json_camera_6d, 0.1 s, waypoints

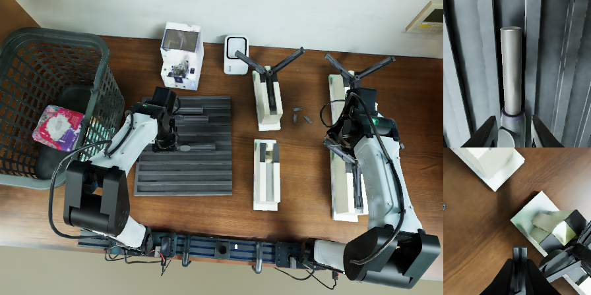R 361 -20 773, 33 7 94, 66 70 -28, 8. L -169 -14 874, 1 24 97, -2 -97 24, 24. Camera 897, 1 -30 -95
{"right": {"position": [0.361, -0.020, 0.773], "rotation": [0.680, -0.710, -0.182, 0.656, 0.701, -0.282], "gripper": 0.008}, "left": {"position": [-0.169, -0.014, 0.874], "rotation": [-1.000, 0.017, 0.002, -0.016, -0.971, 0.238], "gripper": 0.024}}

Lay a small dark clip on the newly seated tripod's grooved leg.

{"right": {"position": [0.377, 0.013, 0.746], "rotation": [0.489, -0.855, -0.174, 0.826, 0.518, -0.224], "gripper": 0.000}, "left": {"position": [-0.169, -0.015, 0.874], "rotation": [-1.000, 0.019, 0.006, -0.017, -0.970, 0.241], "gripper": 0.024}}
